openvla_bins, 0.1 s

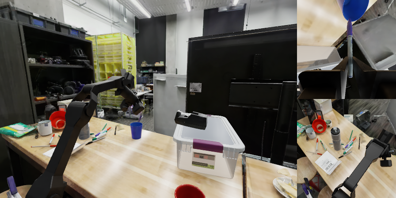R -36 53 866, 55 57 61, -30 -55 78, 6. Camera 442, 0 -98 -19

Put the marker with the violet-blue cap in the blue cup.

128 130 129 128 128 128 0
